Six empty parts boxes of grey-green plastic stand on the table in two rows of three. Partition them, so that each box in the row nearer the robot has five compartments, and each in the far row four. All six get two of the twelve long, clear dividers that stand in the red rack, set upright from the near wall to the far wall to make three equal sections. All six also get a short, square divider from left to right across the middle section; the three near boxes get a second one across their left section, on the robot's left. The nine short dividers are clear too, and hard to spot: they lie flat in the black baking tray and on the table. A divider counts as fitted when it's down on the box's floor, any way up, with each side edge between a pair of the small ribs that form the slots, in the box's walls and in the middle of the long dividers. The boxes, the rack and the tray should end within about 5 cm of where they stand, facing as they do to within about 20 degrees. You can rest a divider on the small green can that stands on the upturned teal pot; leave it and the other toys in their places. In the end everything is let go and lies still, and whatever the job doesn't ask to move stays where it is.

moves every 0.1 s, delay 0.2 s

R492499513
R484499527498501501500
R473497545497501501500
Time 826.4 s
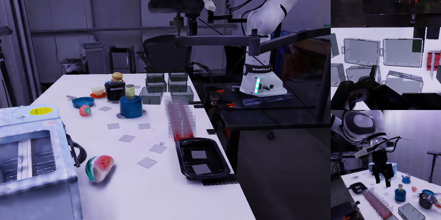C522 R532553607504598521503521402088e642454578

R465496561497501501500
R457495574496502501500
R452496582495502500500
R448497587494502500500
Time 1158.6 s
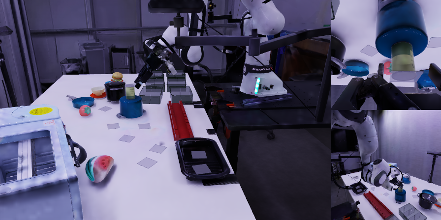C522 R462598560438578491514500401071e556465572

hold
hold
hold
R499500499500499501465
R499500499500499501465
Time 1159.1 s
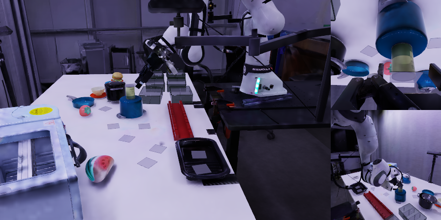C522 R463598561438578491514500401071e556465572

R500501499500500500467
R500502499500500500477
R500501499500500500486
R500502499500500500487
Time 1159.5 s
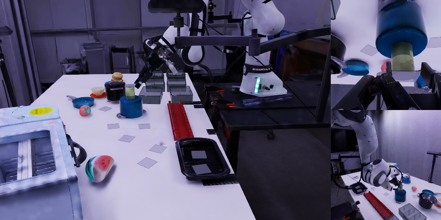C522 R463598560437577491514500401049e556465572

R500502500500500500487
R500502500500500500487
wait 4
R499495500
R499489500
R503480504501500495490
R508471508501500491490
R520472519502500484490
R530475528502500480490
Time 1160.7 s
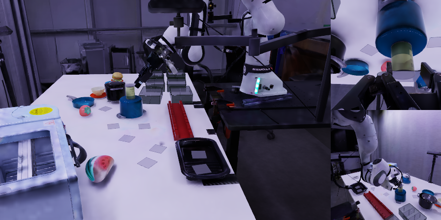C522 R463597560438578491514500401048e558464573

R529481528502500483490
R530488531502501483490
R529494527503501483490
R537501532503501476490
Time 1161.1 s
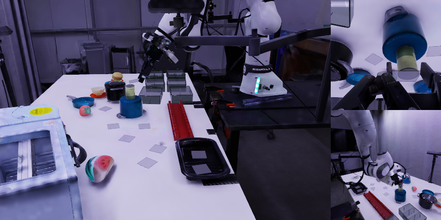C522 R468592566452587492515499401048e568456581

R542502540505501470490
R543500546506501466490
R541498545505500465490
R539497543505500465490
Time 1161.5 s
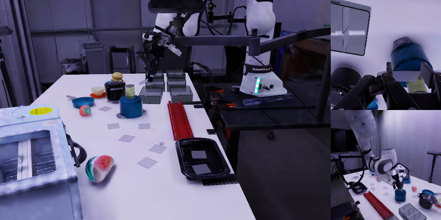C522 R480595575476597494514498401048e574453587

R537498542504501464490
R536500542504502464490
R534504546504502463490
R533508550504502463490
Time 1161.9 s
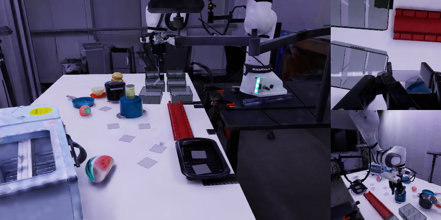C522 R494595586513599499513497401048e575453590

R534511553505502463490
R534512554505502464490
R532511552506502467490
R529510549506502470490
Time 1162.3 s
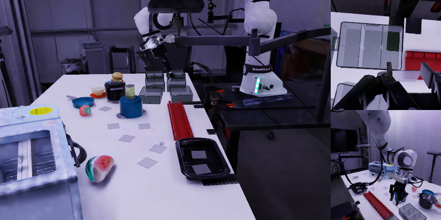C522 R508596597548588500510494401048e566459597

R521513541506501476490
R514516535506501481490
R506518526506500487490
R500517520506500492490
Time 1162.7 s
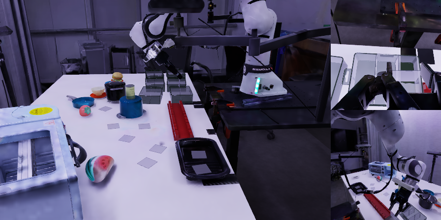C522 R519601608570571499507492401048e556468604

R496510516507500495490
R495502515507500497490e490509497
R495497516507500498490
R495497515507500498490
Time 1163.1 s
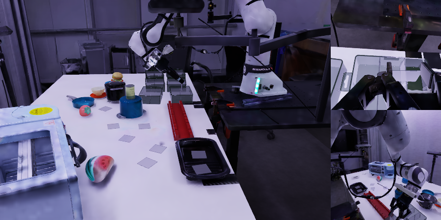C522 R521607610575566499507491401048e551475607

R496497514506500499490
R496497514506501499490
R497497512505501499490
R499498509504500498490
